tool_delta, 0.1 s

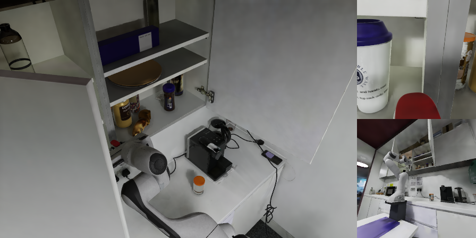R -246 790 764, -64 39 66, 71 -3 71, 31. Camera 1584, 0 64 77, 100 0 0

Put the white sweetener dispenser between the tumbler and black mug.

R511418497511501498495
